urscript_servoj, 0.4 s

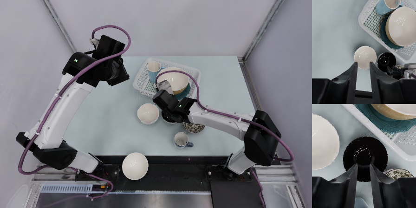R joints 54 94 68 -30 30 21, 285 -36 134, 70 10 -71, 33 -92 19, 23. L joints -32 88 110 -74 -22 -45, 312 162 338, 69 1 -72, 27 -93 25, 23. Camera -119 13 856, 51 2 -86, 1 -100 -2
servoj([0.9402, 1.6364, 1.1927, -0.5259, 0.5295, 0.3629]) # right
rq_move(189) # right
servoj([-0.5591, 1.5276, 1.9183, -1.2857, -0.3851, -0.7912]) # left
rq_move(189) # left

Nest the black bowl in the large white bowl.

servoj([0.9681, 1.6052, 1.1137, -0.3860, 0.3819, 0.1565]) # right
rq_move(187) # left
